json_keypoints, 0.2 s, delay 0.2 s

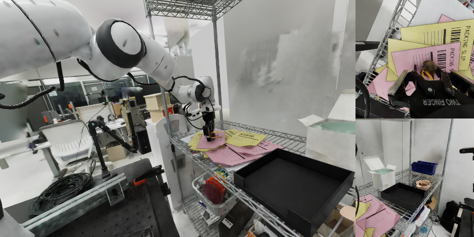R 697 320 29, -2 -2 -100, 78 63 -3, 60. Camera 308 -266 342, 32 92 -23, 92 -36 -16
{"arm": {"points": [699.9, 322.5, 149.3, 666.4, 295.1, 30.4, 728.6, 345.4, 28.2]}}

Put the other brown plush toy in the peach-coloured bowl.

{"arm": {"points": [703.8, 323.7, 150.4, 674.2, 299.1, 30.5, 734.1, 346.6, 30.3]}}
